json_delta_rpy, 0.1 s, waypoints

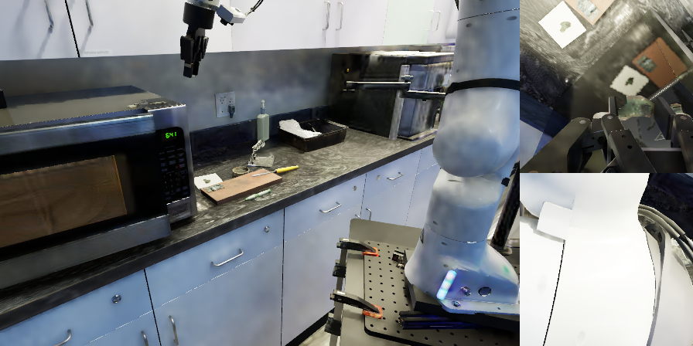R 652 -151 415, 27 0 -96, -12 99 -3, 40. Camera 232 610 496, 26 -87 -41, -96 -28 -1

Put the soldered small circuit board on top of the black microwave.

{"arm": {"position": {"x": 70.2, "y": 34.8, "z": -11.1}, "rotation": {"roll": 1.0, "pitch": 1.1, "yaw": -1.8}, "grip": 0.00}}
